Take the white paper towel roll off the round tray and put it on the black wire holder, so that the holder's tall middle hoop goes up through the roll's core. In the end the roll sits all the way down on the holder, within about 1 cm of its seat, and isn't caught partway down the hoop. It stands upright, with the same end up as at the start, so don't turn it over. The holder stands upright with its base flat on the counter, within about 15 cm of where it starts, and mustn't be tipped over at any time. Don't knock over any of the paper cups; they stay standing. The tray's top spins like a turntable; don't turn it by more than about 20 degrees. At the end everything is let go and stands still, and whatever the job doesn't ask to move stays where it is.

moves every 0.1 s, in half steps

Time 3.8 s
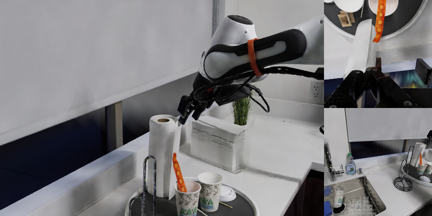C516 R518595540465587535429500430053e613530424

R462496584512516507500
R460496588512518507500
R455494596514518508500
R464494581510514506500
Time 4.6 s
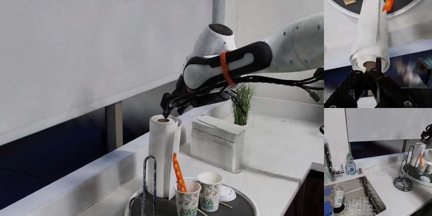C516 R506597560465582546420499440053e600535437

R460494583508510502500
R462494580508508502500
R466490577508506502500
R468490569505506503500
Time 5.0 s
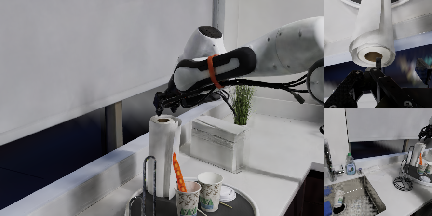C516 R501597569465580549419500442053e594540443

R476490556503504502500
R478492545
R482492538
R483490532
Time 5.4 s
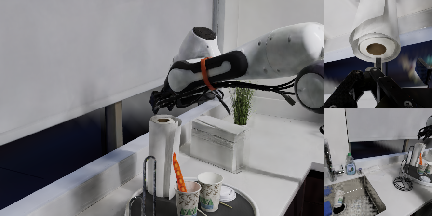C516 R499598575466579551418501443053e590543447

R484490530
R484492528
R485492526
R483494525
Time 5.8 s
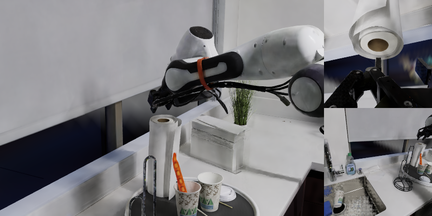C516 R497598578466579551418502443053e588545449

R485494521
R488492516
R491492511
R493492508
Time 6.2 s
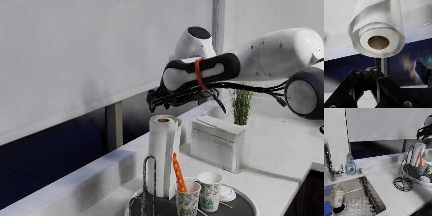C516 R496598580467579551418502443053e587547451

R495492504
R495492504
R497492505
R495496504
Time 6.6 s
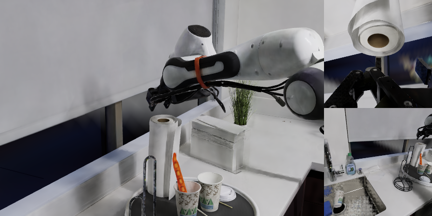C516 R496597580466579551417500444053e587547451

R496500502
hold
hold
hold
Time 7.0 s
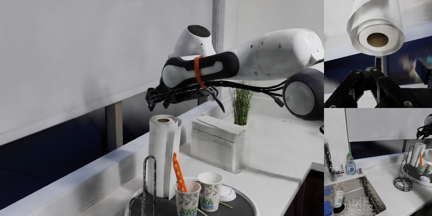C516 R495597581465579550417500444053e586547452

hold
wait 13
R500516496
R502536492
R499556495
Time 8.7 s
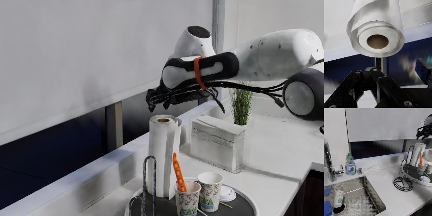C516 R496599580466580550418500443053e586548452

R495568497
R494556499
R489548507
R487538513
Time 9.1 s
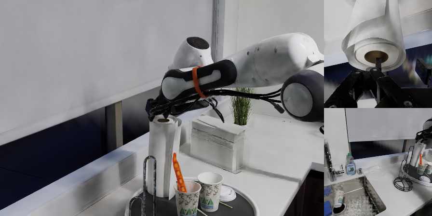C516 R495606580466580549418500443053e585548452

R486534515
R485530517
R484526519
R483522520
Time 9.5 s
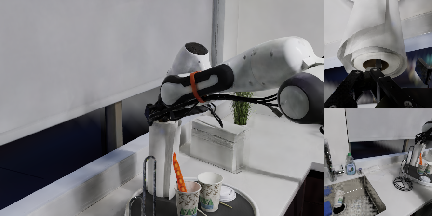C516 R494611581466580549418500443053e584550454

R485516521
R484516523
R484516523
R483514520
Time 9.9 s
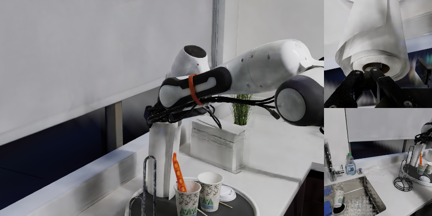C516 R494613582466580549417500443053e583551455

R484510519
R486506515
R487504513503500502460
R488504512503500502460
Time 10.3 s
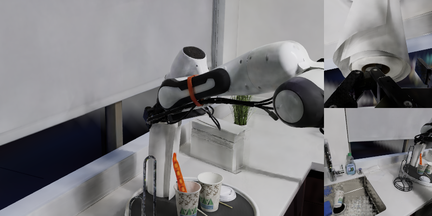C516 R493613583466580549418500443045e583552456

R490504513503500502460
R491504511503500502463
R493504508502500501478
R495506504502500501483
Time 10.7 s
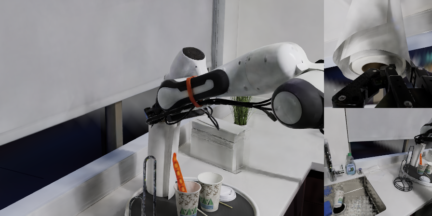C516 R492613584465579550418500443017e582553456

R497506501500500500483
R500506500500500500483
R500504500
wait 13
R501478498
R501456498
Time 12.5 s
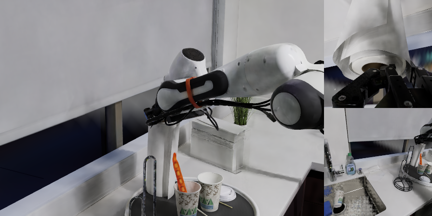C516 R492613585465579551418500443017e582554456

R501418498
R501382498
R504348498
R508326495
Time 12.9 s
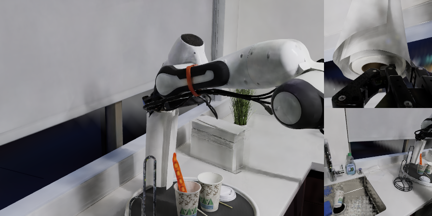C516 R490601585465579550418499443018e582553456

R511318490500498500490
R510316487
R510322476501492498490
R505328464504488498490
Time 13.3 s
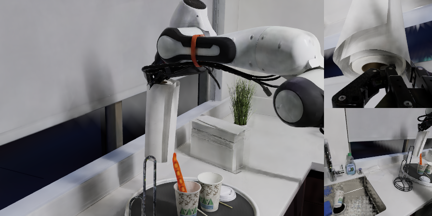C516 R491576582464580548419499441017e583552456

R503340444504482498490
R503348428503478499490
R507362406501476498490
R510372389501474498490
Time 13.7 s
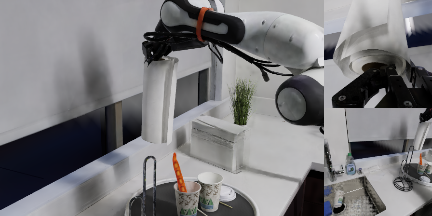C516 R489556572458579544427500431017e584551455

R513396387502476497490
R517418389500478496490
R519438390500480496490
R520462414498488496490
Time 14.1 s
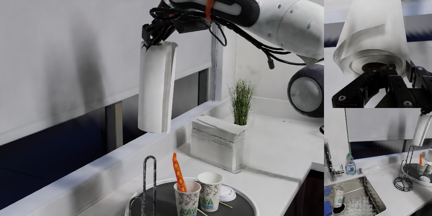C516 R488543558453579540436501423017e588545449

R521472413498488496490
R524474408498486496490
R524470396499482495490
R527474411499486497490
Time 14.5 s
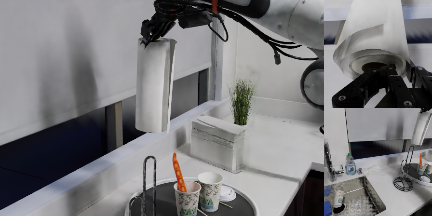C516 R487540547451580535443502418017e592541444

R528472405499486497490
R530472402499486497490
R528470393500484496490
R530476411499488497490
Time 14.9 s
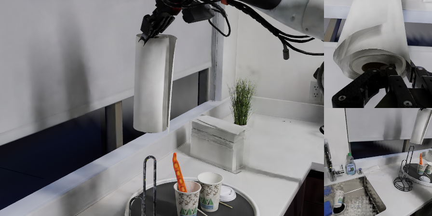C516 R487536535448580531451502413017e596537437

R531476409499488497490
R530476406499486497490
R530474399499484495490
R528476417499488497490
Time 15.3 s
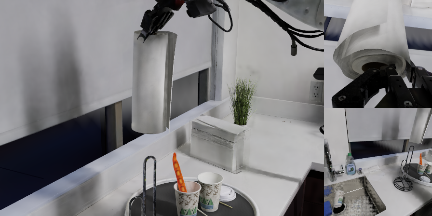C516 R487532523447580526459502409017e600534432

R529474415499488497490
R530474411499488497490
R530474402499486497490
R530478418499490497490
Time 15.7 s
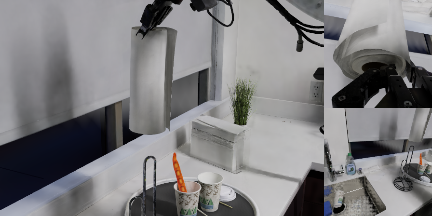C516 R486529511445581522466502406017e603532428

R531480416501490498490
R531484412501490498490
R530484402499488497490
R532488419499492497490
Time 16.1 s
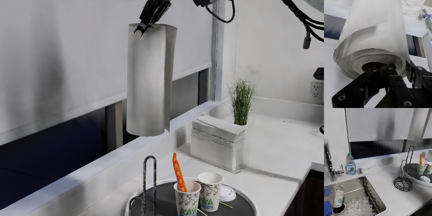C516 R486526499444581518473503404017e606531424

R533490417499494497490
R532494414501494498490
R532498403501492498490
R532500422
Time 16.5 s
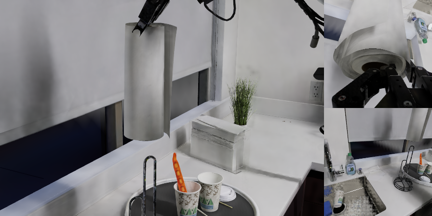C516 R485525487444581514480503402017e610530419

R535500425
R535502437500502500490
R533504440
R531504448500504500490
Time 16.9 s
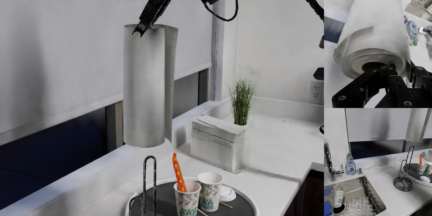C516 R486525477444582512484503401017e614529416

R530502462500506500490
R529500471500508500490
R528498477499510502490
R528498477501510503490
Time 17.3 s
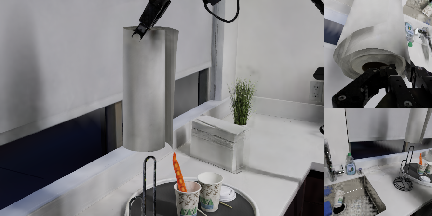C516 R486526472444582511485503401017e615529414

R527498479501510503490
R528498480502510501490
R527496481502510501490
R527496486502510501490
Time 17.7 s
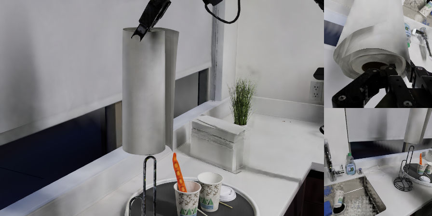C516 R486526469444582510485502401017e616529413

R527496493503510502490
R527496497503510502490
R528496500503510502490
R527496502503510502490
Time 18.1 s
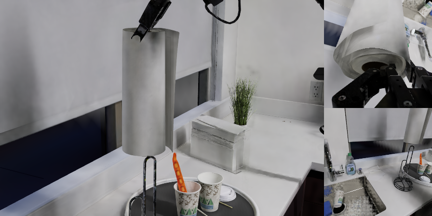C516 R486526468444582510485502401017e617529412

R527496502503510502490
R526496504503510502490
R526496504503510502490
R520498505502508501490
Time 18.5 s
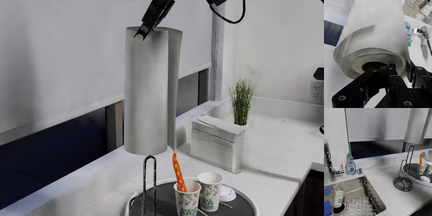C516 R489525467444582513482503402017e619529411

R513502505
R504502505
R497502505
R494502503
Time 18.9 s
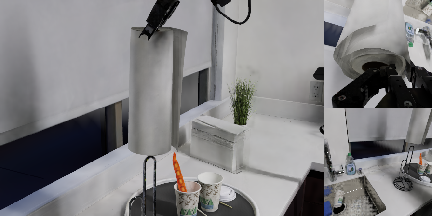C516 R490526468444582514480503402017e621529410

R494500503
R495498501
R495498501
R495498501
R495498501
R494498503
R494498503
R495496501
R496496502
R497494501
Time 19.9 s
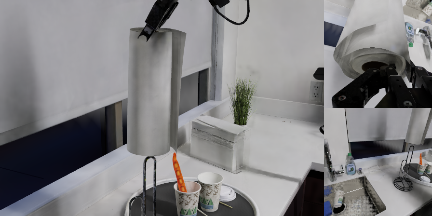C516 R490526468444582514480503402017e621529410

R497496501
hold
hold
hold
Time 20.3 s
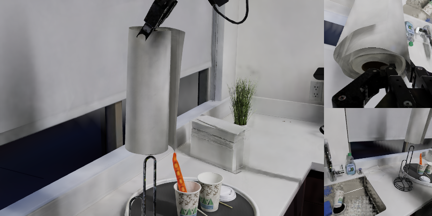C516 R489525468443581514480503402017e620529410

hold
R504500498
R504500498
R499506497
R497510498
R496514500
R496516500
R498522499
R501524498
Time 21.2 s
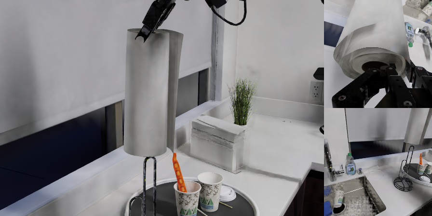C516 R488527468444582513481502402017e620529411

R501528498
R501530498
R503532499
R505532499
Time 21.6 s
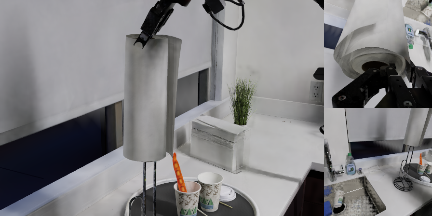C516 R487530469445582513481502402017e620529411

R506532497
R510530494
R513532494
R516532493
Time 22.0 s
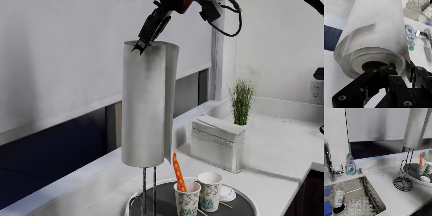C516 R486534469445583513480502402017e620529410

R518534492
R518536492
R517548491
R517560491
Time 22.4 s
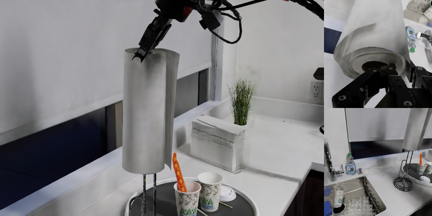C516 R487538469445583513480502402017e622529409

R517578491502494504490
R518594490504490505490
R518572490501490505490
R521576489500490507490
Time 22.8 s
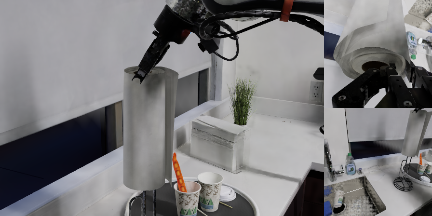C516 R486550470446583513482504402017e624529408

R523580488499488506490
R523578488498486508490
R523588488498484508490
R523592488498484508490
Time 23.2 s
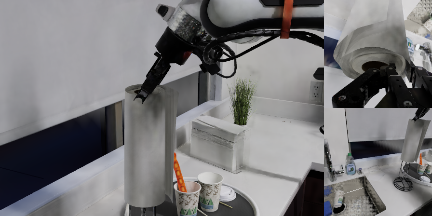C516 R487562470445583510488504401017e626529407

R522588487498484508490
R523590485498484508490
R521592484499484509490
R520586486498486511490
